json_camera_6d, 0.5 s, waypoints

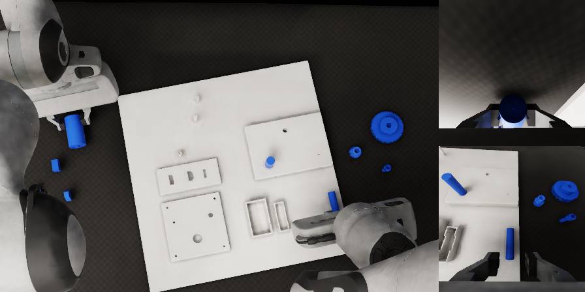R 223 123 1075, -5 -11 99, 98 -21 2, 34. L -280 -47 1136, 13 72 68, 98 -21 3, 32. Camera 1121, 0 -21 -98
{"right": {"position": [0.223, 0.123, 1.075], "rotation": [-0.208, -0.971, -0.115, 0.977, -0.212, 0.022], "gripper": 0.034}, "left": {"position": [-0.280, -0.047, 1.136], "rotation": [-0.161, -0.659, 0.734, 0.978, -0.208, 0.027], "gripper": 0.032}}

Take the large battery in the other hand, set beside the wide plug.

{"right": {"position": [0.218, 0.120, 1.079], "rotation": [-0.202, -0.970, -0.137, 0.977, -0.209, 0.040], "gripper": 0.036}, "left": {"position": [-0.286, -0.048, 1.135], "rotation": [-0.159, -0.661, 0.733, 0.981, -0.189, 0.042], "gripper": 0.022}}
